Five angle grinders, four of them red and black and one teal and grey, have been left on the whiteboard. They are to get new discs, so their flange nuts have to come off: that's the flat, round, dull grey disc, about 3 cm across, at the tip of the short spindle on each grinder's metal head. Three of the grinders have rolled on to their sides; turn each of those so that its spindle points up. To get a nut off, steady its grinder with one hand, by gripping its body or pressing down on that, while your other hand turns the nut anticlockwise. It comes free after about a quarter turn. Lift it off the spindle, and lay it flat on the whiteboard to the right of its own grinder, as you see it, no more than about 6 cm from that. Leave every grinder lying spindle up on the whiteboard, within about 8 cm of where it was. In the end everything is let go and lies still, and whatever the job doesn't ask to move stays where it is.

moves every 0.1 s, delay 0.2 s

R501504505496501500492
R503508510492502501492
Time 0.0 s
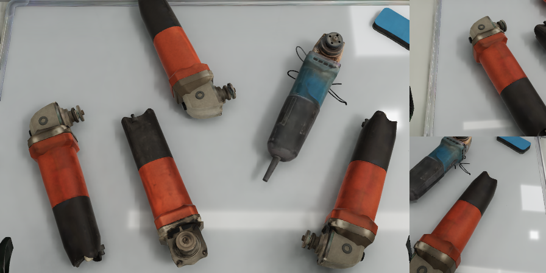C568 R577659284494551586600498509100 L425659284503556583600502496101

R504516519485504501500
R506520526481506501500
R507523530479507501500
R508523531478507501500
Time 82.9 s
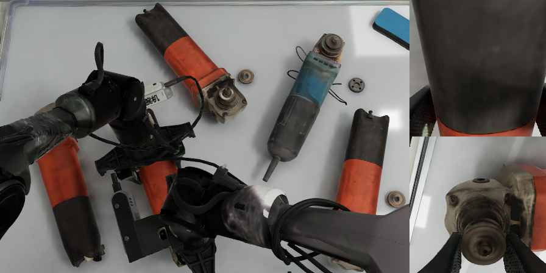C568 R492695289494600499463499593029 L479712322517597483593491537065

R498493497499482500490
R499491497498490500490
R499492497498497500490
R499491497
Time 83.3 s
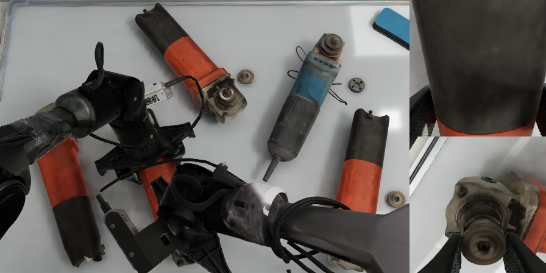C568 R492693289495600498440498580029 L479712322517597483593491537065

R499490496
R499489496
R498487496
R498487497
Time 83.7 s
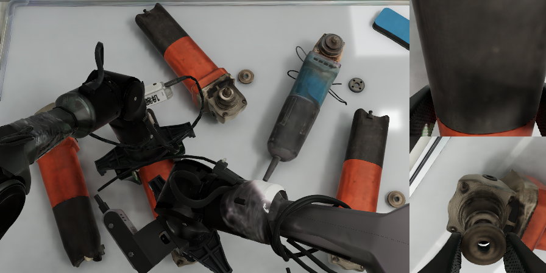C568 R492692289496600497439499579029 L479712322517597483593491537065

R498490497
R498493496
R498495496
R498495496
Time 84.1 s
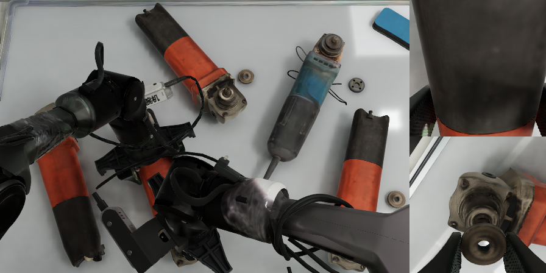C568 R492690289496600497439500579029 L479712322516597483593491537065

R498495496
R498496497
R498497498
R499498499
R500499499
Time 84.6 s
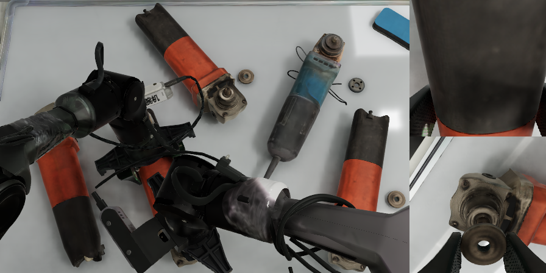C568 R492689289495600497440500580029 L479712322516597483593491537065

hold
hold
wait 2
R507500506 L497488501501500501523
R513498513 L495476503501500502523
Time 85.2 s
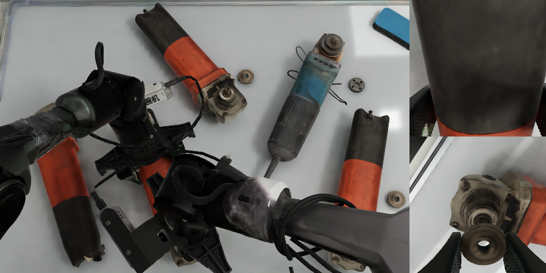C568 R491688288495600497440500580029 L479712322516597483593491537065

R519503520500501500490 L486466505502500505519
R523510525 L477462504502499508500
R519512520500502499490 L477471500501498508500
R514519521 L468479498501498511500
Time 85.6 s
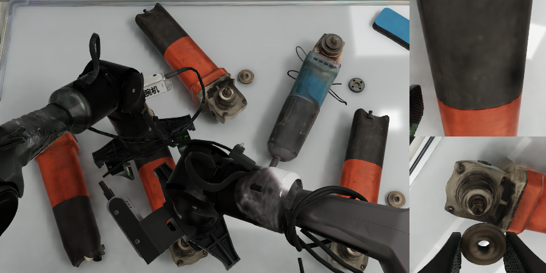C568 R495687293494600497440499580029 L478706324515598485593491535086

R512526523501502501490 L461485497502498514500
R510527522 L461487496502498514500
R508534522501502500490 L456494495502498516500
R506539521 L453500492501498518500
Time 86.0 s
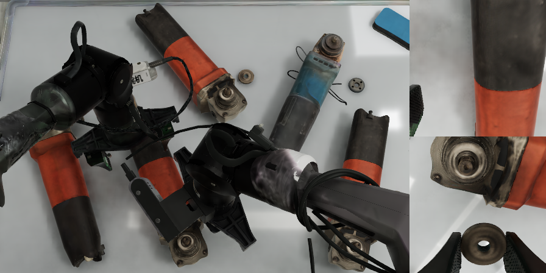C568 R500692299494600497441499581029 L469698325505599488594500534086

R505540519 L453504491500498518500
R503540517500501499490 L456505490500498517500
R500537514 L462505490500499516500
R499533511500502499490 L468504490500499514500
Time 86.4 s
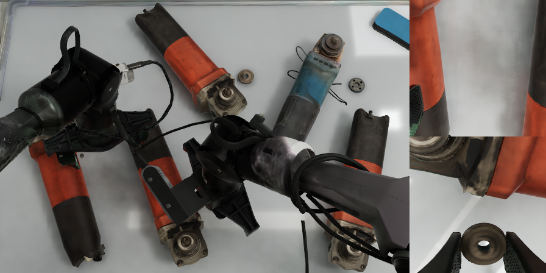C568 R502702306494600498442498582029 L456698324488599491593514534086

R499529509 L473503491500498512500
R500521506 L480501493500498509500
R500519504 L484501492501498508500
R500517503 L486501492500499508500
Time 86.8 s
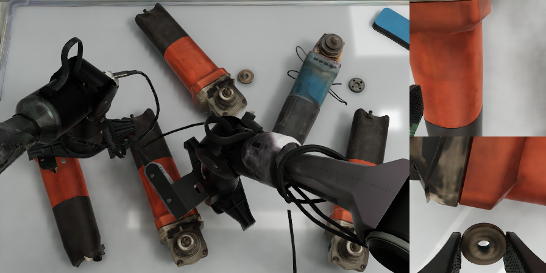C568 R502710310494600498444499583029 L447700323476597492591526534086

R500517502 L487501491500499507500
R501517502499501499490 L489501492500499507500
R502517501 L490502491500499507500
R502515501 L492501492500499506500
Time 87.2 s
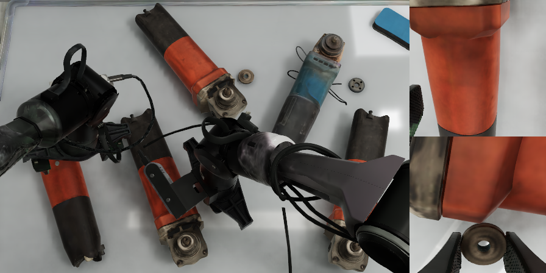C568 R501713311494600498444499583029 L444700322470595492589531534086

R501513501 L493500492500499504500
R501514500 L494500493500498503500
R502512500 L495500494500498503500
R502510500 L496499495
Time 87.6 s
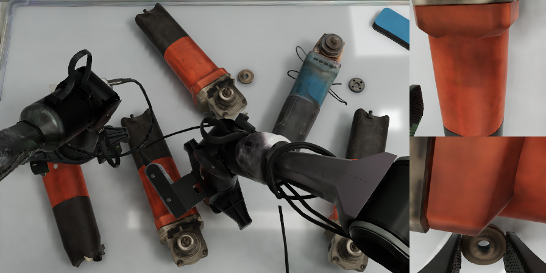C568 R501716311495600497444499583029 L443701321467594493588534533086

R503509499 L496499495
R503508498 L496499495
R503508498499500498514 L497499497
R503508498499500498514 L498499498
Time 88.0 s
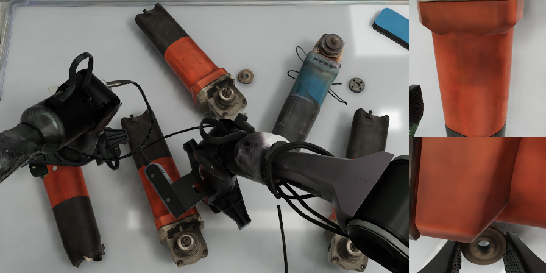C568 R501717311494600497444499583029 L442701320466594493587535534086

R503507499500500499512
R502504499
R501502500
hold
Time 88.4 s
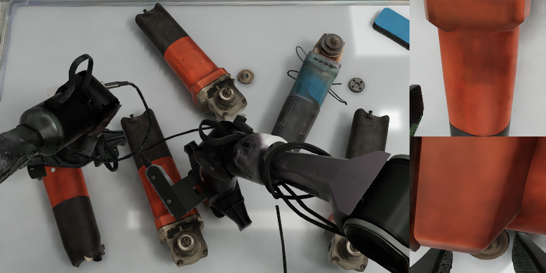C568 R502718311495600497444500583042 L442700320465593493587536535086

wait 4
R500495500 L495512499498500501500
R500489500501498500500 L491524497496499502500
R499483501502496500500 L488531497497499502500
R498477502504494501500 L489533499
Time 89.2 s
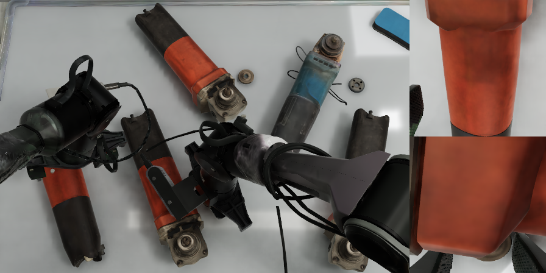C568 R502718311495600497444500583042 L441701319464593492587537534086

R497473502504492501500 L492525501
R495471501505490501500 L495517502
R494472501505490501511 L498510503500500499495
R494472502506489501511 L499507503500500499495
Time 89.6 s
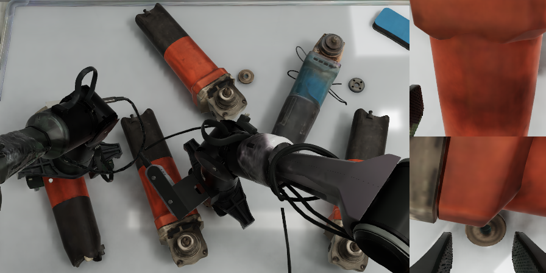C568 R502714311495600499441497581042 L438710317462592489586539533086

R493472502506489502520 L500505502500500499491
R493472502506489502515 L500504502500500499493
R493472502506489501521 L500504502500500499460
R493473501506489501514 L500504502500500499460
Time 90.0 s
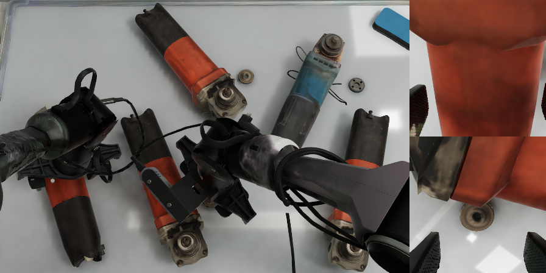C568 R500708312493600504433493574063 L437711318462592489586539534078

R491475500506489501514 L498496502500501499460
R490477499506489501508 L497489503501503499460
R488479498505489501500 L501486507503504493460
R487481498505489501500 L506483511506505488490
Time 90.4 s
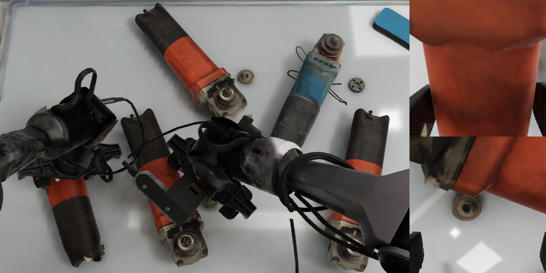C568 R498702312492599508426488566085 L437711318463592490586538534066

R486482497505489500500 L509481513508505484490
R485483497505489500500 L512480515511505482490
R485483496505489500500 L516480517512506481490
R485485496505489500500 L518481518513506480490
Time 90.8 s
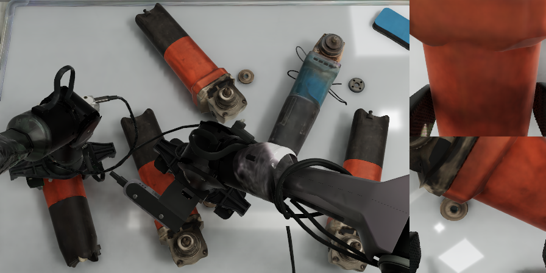C568 R494698311490599512420485558087 L437710318472596491590529532066

R486487495505489499500 L519481520514506480490
R486488495505489499500 L518480521514506480490
R486489495505489499500 L517480521515505480490
R486490495504489499500 L517480522515505480490
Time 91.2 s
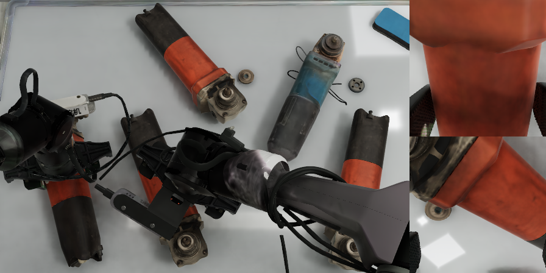C568 R489695310488598516414482548087 L439709318489599497595511530066

R485490495504489499500 L517480522515505480490
R485490495505489499500 L517480523515505480490
R485491495505489499500 L517480523515504480490
R485492495505489499500 L516480523515504481490
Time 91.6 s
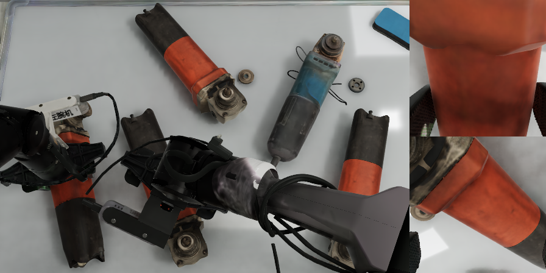C568 R485693308487597518409480538087 L442709318508600502596492526066

R485492495505489499500 L515481522514503481490
R485492495505489500500 L514481522514503481490
R485492495505489500500 L513480521513503481490
R484492495505489500500 L513480521513502481490
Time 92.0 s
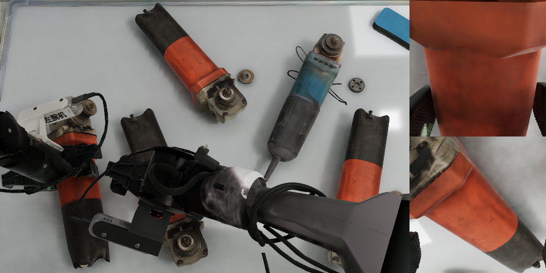C568 R480691307485596522406479527087 L445709318527596506594473522066

R484492495505489500500 L512479521513502480490
R483492495505489500500 L511479520513502480490
R483492495505489500500 L508480518512502480490
R483492495505489500500 L505482516512502481490
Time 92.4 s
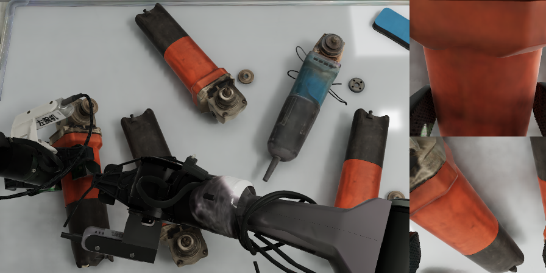C568 R476690305483596524404479516087 L447709319544589510588455517066

R483492494505489500500 L501485515511501482490
R483492494506489500500 L499489514511501482490
R483492495506489500500 L496494513510501484490
R483491495506489501500 L494499512510500485490
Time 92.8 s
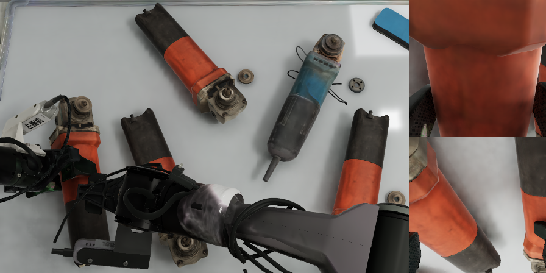C568 R471690303480595526402478504087 L446709319558580514579440514066

R483491495505489501500 L490503508507499490490
R483491495505490501500 L487507505505497494490
R487492497504492501500 L488506505503497498490
R487492497504492501500 L488506502502498501507
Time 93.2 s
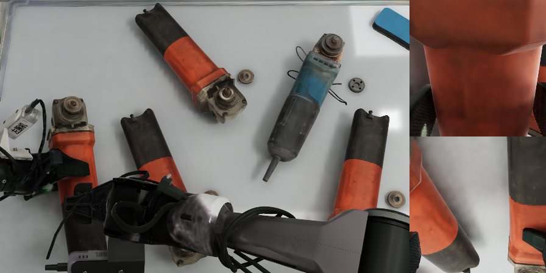C568 R467689302478593528403479493087 L445709319570569517568428511066

R485492496505492501500 L486507499502498503500
R484491495505491502500 L484507497501497503514
R484491495505491502500 L483507496500497503508
R487492497504493502500 L487506496499498503500
